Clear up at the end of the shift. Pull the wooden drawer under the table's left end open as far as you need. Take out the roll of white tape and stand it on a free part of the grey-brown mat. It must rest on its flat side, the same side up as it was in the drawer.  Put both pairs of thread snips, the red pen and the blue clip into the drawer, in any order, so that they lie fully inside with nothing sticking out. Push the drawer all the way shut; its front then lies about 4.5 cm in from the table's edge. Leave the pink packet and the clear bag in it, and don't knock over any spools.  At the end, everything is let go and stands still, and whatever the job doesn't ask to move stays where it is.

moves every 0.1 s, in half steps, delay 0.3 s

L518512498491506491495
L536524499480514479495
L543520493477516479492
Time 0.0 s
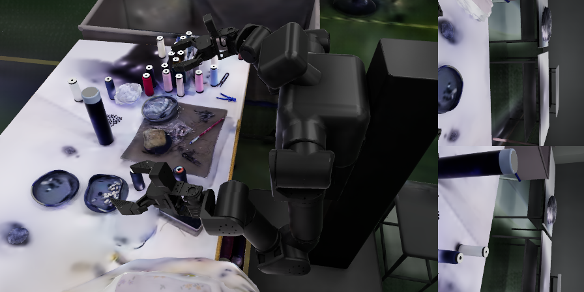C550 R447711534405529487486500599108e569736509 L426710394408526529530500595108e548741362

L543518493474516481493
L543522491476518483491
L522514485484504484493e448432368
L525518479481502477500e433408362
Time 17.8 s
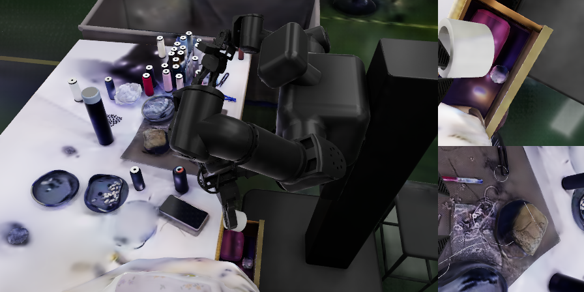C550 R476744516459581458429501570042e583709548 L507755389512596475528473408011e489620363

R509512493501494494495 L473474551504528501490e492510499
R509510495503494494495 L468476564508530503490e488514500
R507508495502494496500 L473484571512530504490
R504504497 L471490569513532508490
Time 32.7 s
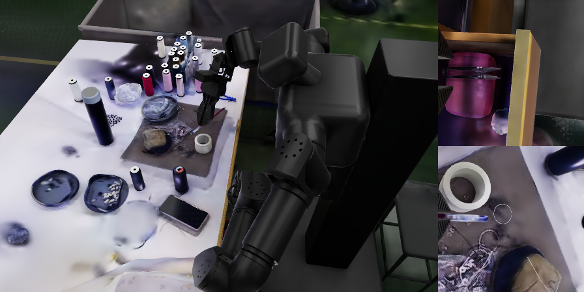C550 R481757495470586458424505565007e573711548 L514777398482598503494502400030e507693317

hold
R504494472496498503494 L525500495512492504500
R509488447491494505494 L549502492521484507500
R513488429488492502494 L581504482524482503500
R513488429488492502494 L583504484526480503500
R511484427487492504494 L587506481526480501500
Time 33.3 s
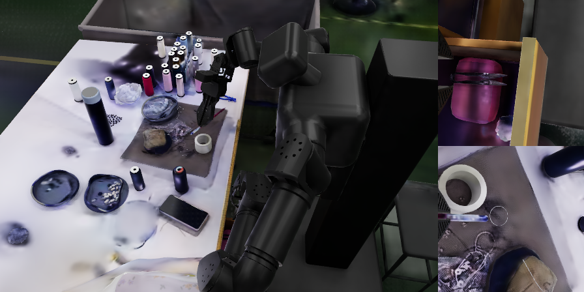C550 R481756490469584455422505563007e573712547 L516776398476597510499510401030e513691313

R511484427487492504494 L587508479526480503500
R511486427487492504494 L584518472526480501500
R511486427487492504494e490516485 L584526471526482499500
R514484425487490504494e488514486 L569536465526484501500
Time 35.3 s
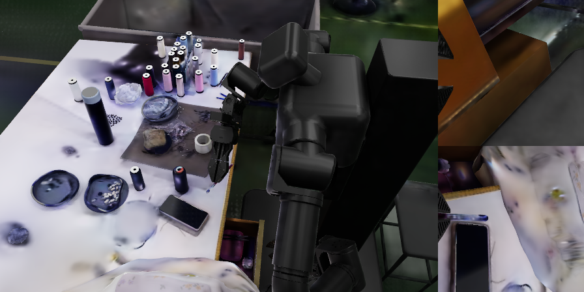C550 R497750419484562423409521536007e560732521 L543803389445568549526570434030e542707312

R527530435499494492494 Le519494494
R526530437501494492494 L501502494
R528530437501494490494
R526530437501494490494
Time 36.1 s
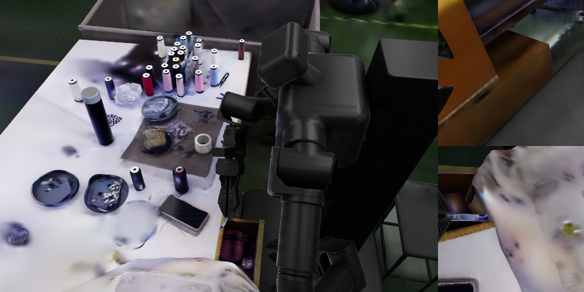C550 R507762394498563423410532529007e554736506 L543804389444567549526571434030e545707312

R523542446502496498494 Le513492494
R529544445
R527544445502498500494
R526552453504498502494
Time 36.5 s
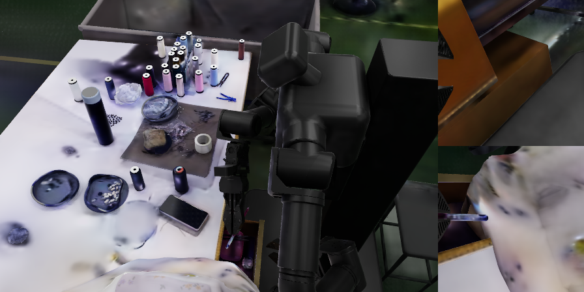C550 R512769383501564423410535527007e552737500 L543804389444567549526571434030e545707311

R526556457506498503494
R515562474508500503494e490498487
R506564487507500505494e487498494
R496568499509500505494
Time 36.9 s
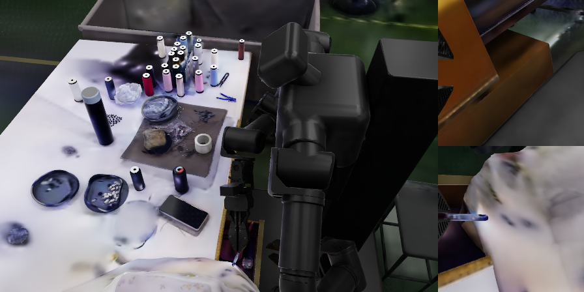C550 R516779374501566425409532527007e552737495 L543804389444567549526571434030e546707311

R498568502510502503494
R498560498509502505494
R498558498509502505494 Le511494495
R502534498504500502514 Le513492496
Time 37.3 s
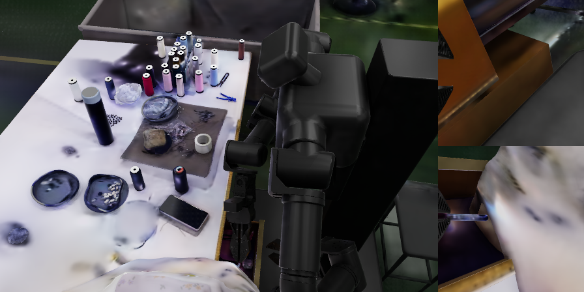C550 R516792372498570428409528529007e551737493 L543804389444567549526571434030e546706311

R500512500502500500513e488498502
R500500500500500500510e483496504
hold
R501482508
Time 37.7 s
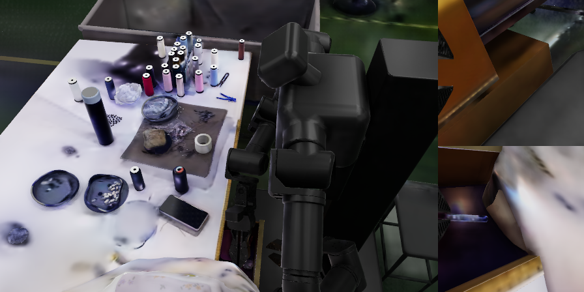C550 R516799372497572431409526531014e551737492 L543804389444567549526571434030e547706310

R502462514
R499444522498498500500
R499446524
R497452522496498499500
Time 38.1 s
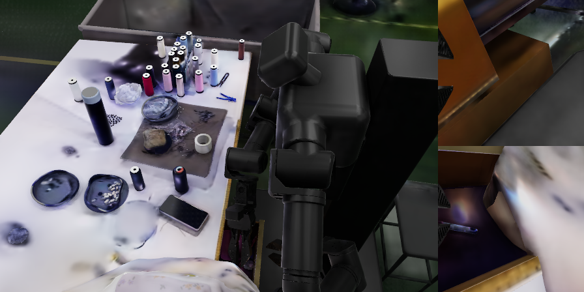C550 R516795374497572431408525531018e549737494 L543804389444567549526571434030e547705310

R498462516e487496523
R498472516
R496476514498498500500
R499480510
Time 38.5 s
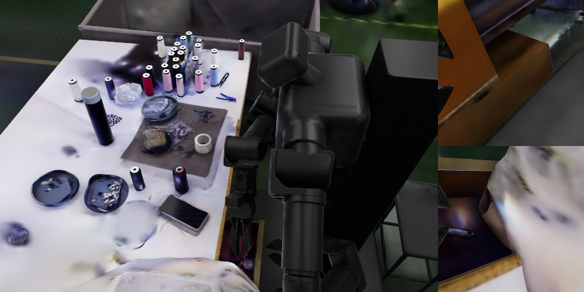C550 R517786378499571430408527529018e549736498 L543804389444567549526571434030e547705310

R497484510
R499484506
R499486506
R501486506 Le510494497
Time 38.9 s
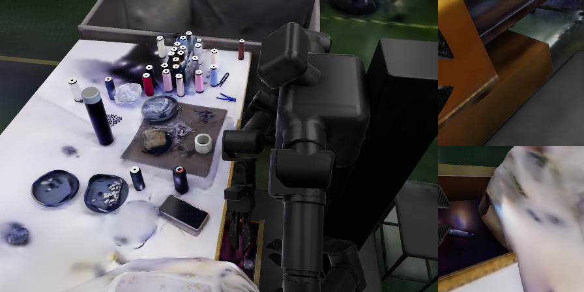C550 R516782380500571429408528528018e547736500 L543804389444567549526571434030e548705310

R501486506498498500500e484494514 Le510494497
R501492504e484494512
R496498503
hold
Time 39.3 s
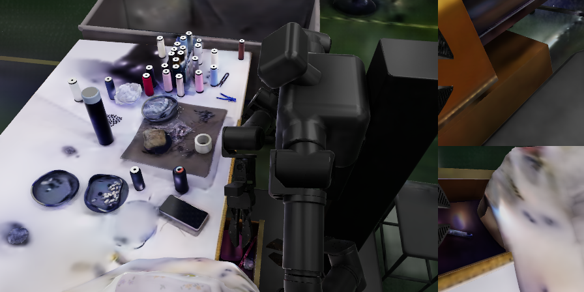C550 R517779381501570428408528527018e547736501 L543804389444567549526571434030e548705310

hold
hold
hold
hold
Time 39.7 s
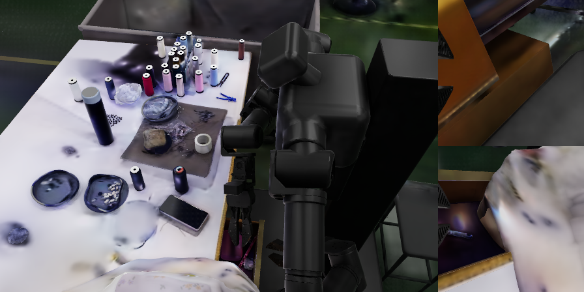C550 R516779382500570429408528527018e546735502 L543804389444567549526571434030e549705310

hold
R499490526501510496500
R497482552499518492500
R497480568500522488500
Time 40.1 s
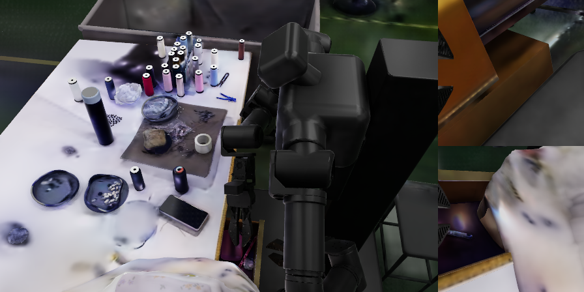C550 R516779382500570429408528527018e547735503 L543804389444567549526571434030e549705310

R497480570500524488500
R497478568497524490500
R499480570500524488500e555494539
R497480572500524488500e550492537
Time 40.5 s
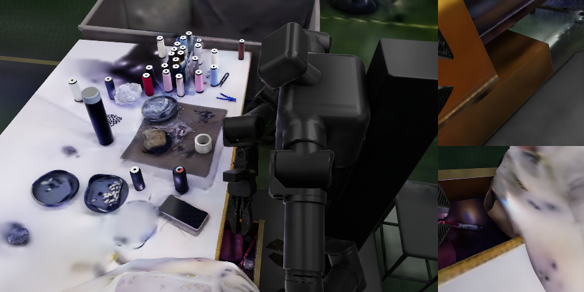C550 R516774393495570429414533539018e555736508 L543804389444567549526571434030e549705310

R493480574499524490500
R497482574499524490500
R499480572499522490500
R497482572501522490500e542482536
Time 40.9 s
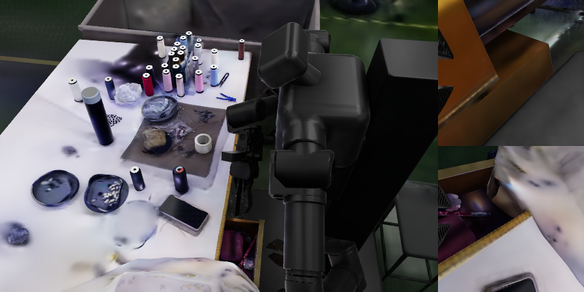C550 R515769407488569429425540552018e566734514 L543804389444567549526571434030e549705310

R495482572501524490500e534476547
R494484576501524490500
R496486576501522490500
R495488574503522490500
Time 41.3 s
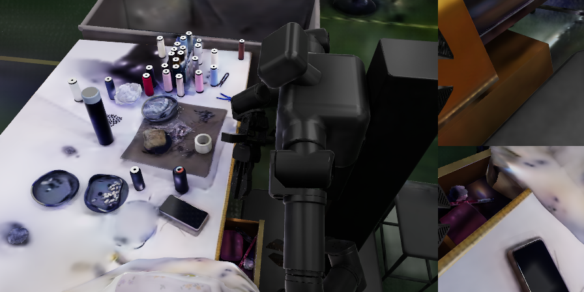C550 R514764420482570431437546563018e576731520 L543804389444567549526571434030e549705310

R494488576503524490500e529460554
R494488576503522490500e529454558
R498494578507520491500
R494494576505520493500
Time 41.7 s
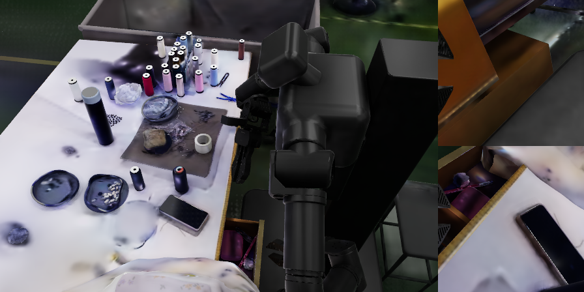C550 R513760434476571434451550572018e584725528 L543804389444567549526571434030e549705310

R496494576505520493500
R496498578507520491506
R496498576509520491506
R494500578509520493506
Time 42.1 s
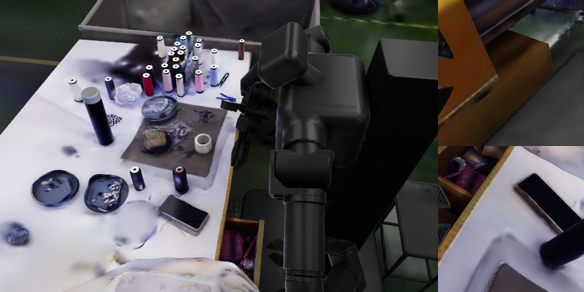C550 R513758449472575440465550579018e590717537 L543804389444567549526571434030e549705310

R494500576509518493500
R496502576509518493500
R494506580509518493500
R494508580511518493505
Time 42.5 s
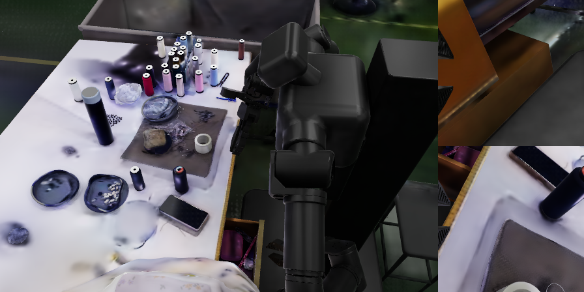C550 R512757464468580448478547586024e596709541 L543804389444567549526571434030e549705310

R494508580511516493505
R494506576511516493506
R494508580511518491500
R494506578511518493505
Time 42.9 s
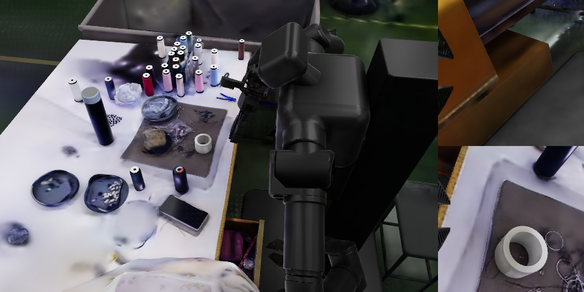C550 R510758479466584457491542590027e600704544 L543804389444567549526571434030e549705310

R494506580511516493500e508488503
R496504576511516493505
R492506578511518493500
R494506576509518493500
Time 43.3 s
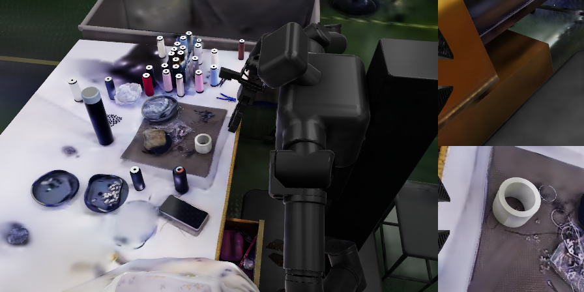C550 R509759494466588467503536593032e602700545 L543804389444567549526571434030e549705310

R494504578509516493500
R494504578511516493505
R494504578511518493500
R496504576511518493506
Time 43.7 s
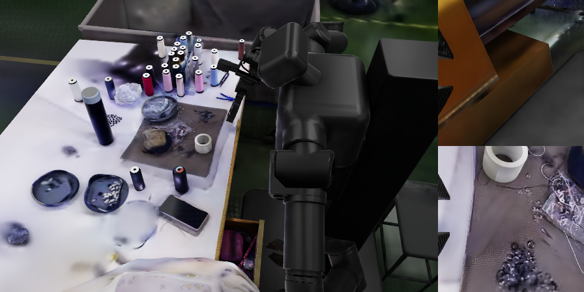C550 R508760509467592477516529594035e602697547 L543804389444567549526571434030e549705310

R496506576511516493500
R494504576509516493500
R494504576509516493500
R495504572509516493500
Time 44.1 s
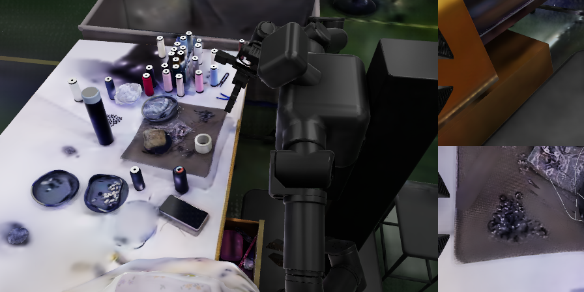C550 R507760524469594488528521594041e601694549 L543804389444567549526571434030e549705310

R496504564509514493500
R497504554509512495505
R498506546506510497505
R500506528502506498500
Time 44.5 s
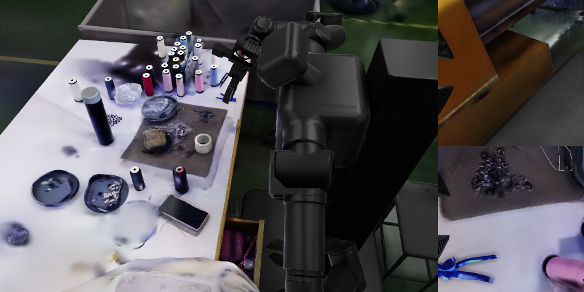C550 R505761537473596497538513591042e599692551 L543804389444567549526571434030e549705310

R501506524502506498500
R501508524504506499500
R499508520504504499500
R500510514502504498500
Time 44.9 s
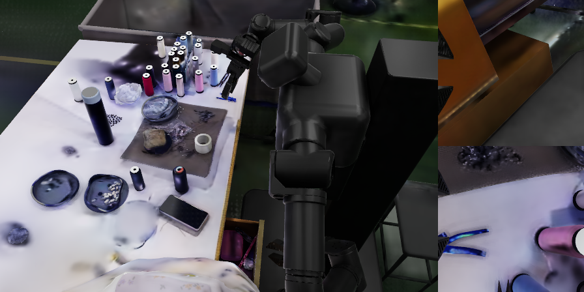C550 R505762543475597501543510590046e598691552 L543804389444567549526571434030e549705310

R500510514
R502508512500504498500
R502508512
R500510512502504498500
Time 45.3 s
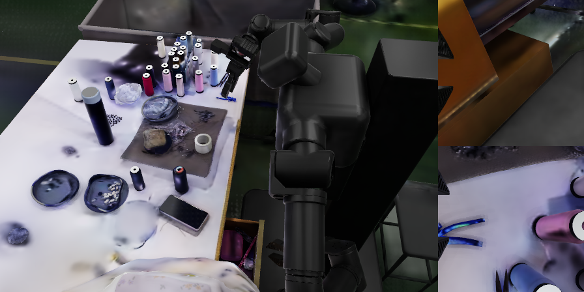C550 R505764547475597504546508588046e598691552 L543804389444567549526571434030e549705310

R500510512
R501508510
R501506506
R502502502
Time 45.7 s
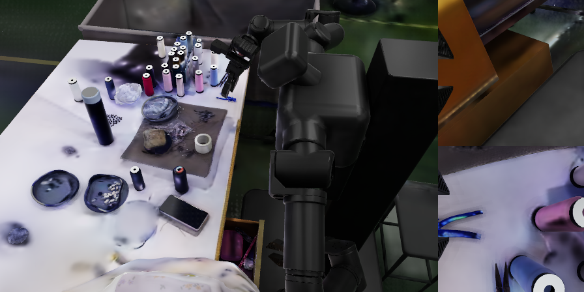C550 R505765549477597505548507587046e598691553 L543804389444567549526571434030e549705310

hold
hold
R503520506502502502500
R503538510505502507500
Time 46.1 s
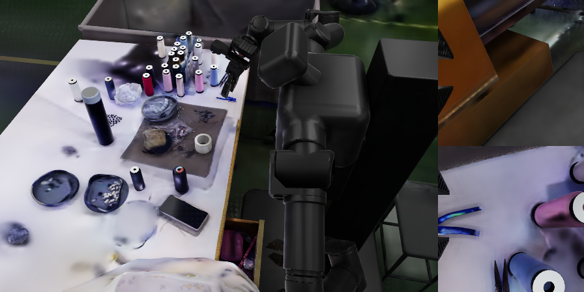C550 R505766549477597505548507587046e598692552 L543804389444567549526571434030e549705310

R505540505
R502532498
R500516500500502500460
R500506500500502500460
R500502500500500500463
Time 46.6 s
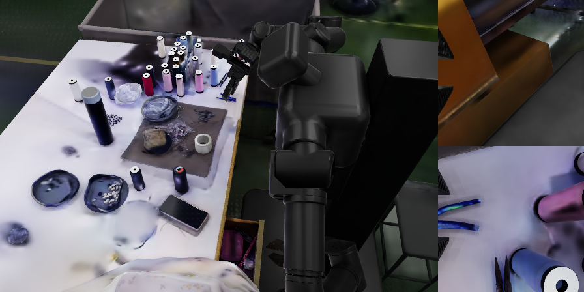C550 R506773551474596508548506587046e600695549 L543804389444567549526571434030e549705310

R500502500498500500474
R500502500498500500474
R500502500500500500474
R502486500
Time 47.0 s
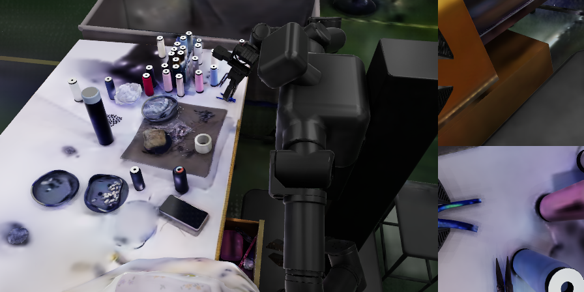C550 R506774551474596508549506587027e600695549 L543804389444567549526571434030e549705310

R500470498
R497450494
R495440489
R494442487
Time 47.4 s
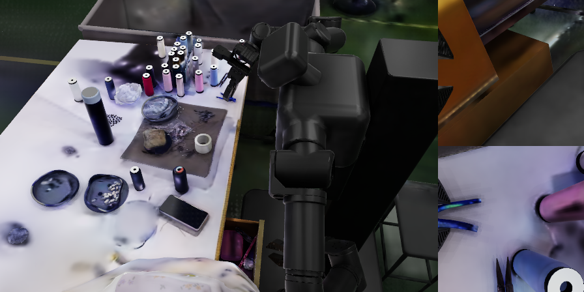C550 R506771551474596507549507587027e600694550 L543804389444567549526571434030e549705310

R494450485
R497472492
R498490498
hold
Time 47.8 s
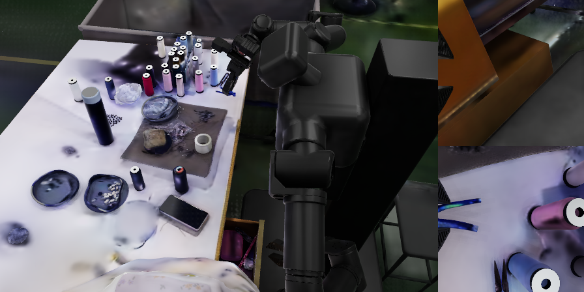C550 R505760547474596507549507587027e599692551 L543804389444567549526571434030e549705310

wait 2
R494494471496496501490
R489490442493492505490
R489492432493488505490
R487492430491488505490
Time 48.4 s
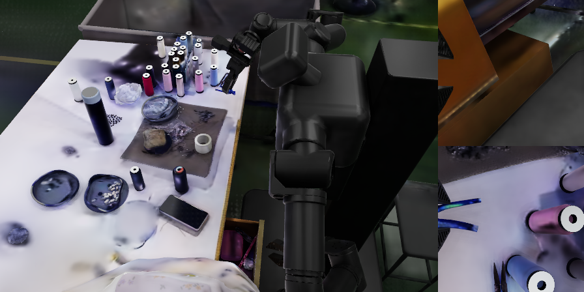C550 R505758545473596506548508587027e599691552 L543804389444567549526571434030e549705310

R485490428491490505490
R485490426491490507490
R487490426491488505490
R487490428491488505490
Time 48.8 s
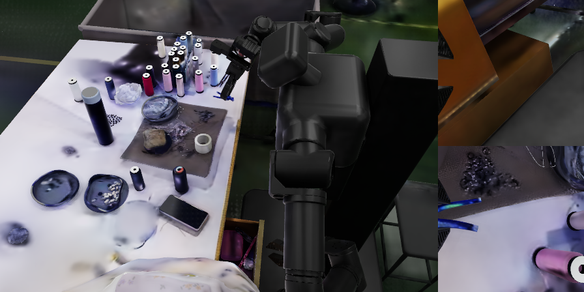C550 R502756531470595499541514590027e598692552 L543804389444567549526571434030e549705310

R487488426491488507490
R487490426491488507490
R485490426491488505490
R485490426491488505490
